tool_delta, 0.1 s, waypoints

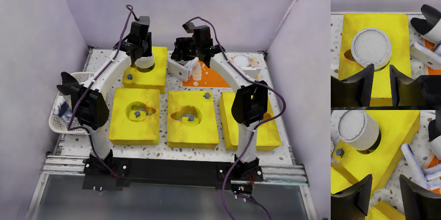R 49 681 668, -58 51 63, 81 35 46, 47. L -101 652 677, 7 55 83, 100 -3 -6, 27. Camera 893, -1 88 47, 100 1 0

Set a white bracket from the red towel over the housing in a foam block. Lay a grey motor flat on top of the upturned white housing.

R493520508503491482501 L462500459495492503510
